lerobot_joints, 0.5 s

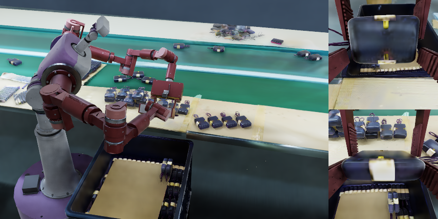R joints 51 40 -17 -110 105 29 -19, 455 -142 130, 26 71 -66, 93 -36 -1, 87. L joints -25 92 -30 -66 -97 75 53, 470 -104 122, -29 -72 -63, -93 37 0, 92. Camera 266 -1612 1173, 11 82 -56, 99 -14 0
{"right_j1.pos": 51.3, "right_j2.pos": 40.1, "right_j3.pos": -16.9, "right_j4.pos": -109.6, "right_j5.pos": 104.9, "right_j6.pos": 29.4, "right_j7.pos": -19.5, "right_grip.pos": 94, "left_j1.pos": -24.6, "left_j2.pos": 92.4, "left_j3.pos": -29.9, "left_j4.pos": -66.2, "left_j5.pos": -97.5, "left_j6.pos": 75.1, "left_j7.pos": 52.8, "left_grip.pos": 100}

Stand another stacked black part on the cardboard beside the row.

{"right_j1.pos": 62.7, "right_j2.pos": 48.5, "right_j3.pos": -23.5, "right_j4.pos": -106.8, "right_j5.pos": 104.4, "right_j6.pos": 44.1, "right_j7.pos": 22.3, "right_grip.pos": 50, "left_j1.pos": -27.4, "left_j2.pos": 79.0, "left_j3.pos": -25.0, "left_j4.pos": -91.6, "left_j5.pos": -80.8, "left_j6.pos": 74.0, "left_j7.pos": 13.6, "left_grip.pos": 100}
